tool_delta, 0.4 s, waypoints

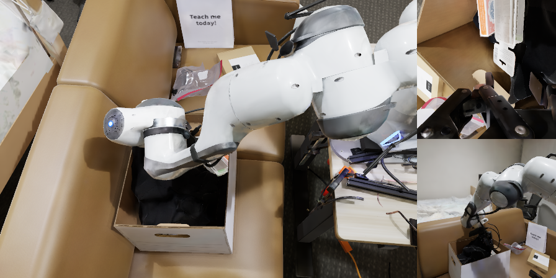R -80 939 483, 37 87 33, -68 50 -53, 48. Camera 1198, 0 89 46, 100 0 0

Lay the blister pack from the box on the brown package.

R495512519500499505499
